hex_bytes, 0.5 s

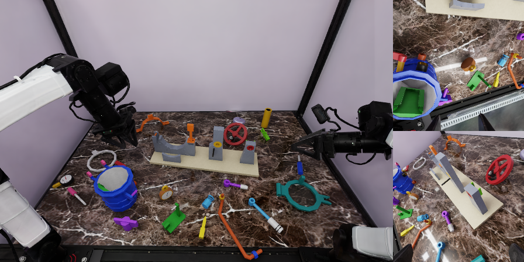R 312 420 430, -76 46 47, 64 38 67, 95. L -213 399 418, 30 95 -1, 95 -30 -10, 40. Camera 634, -1 65 76, 100 2 0

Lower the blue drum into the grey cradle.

8008008007FA7FF7FB0006A872E9FA97C76176D968
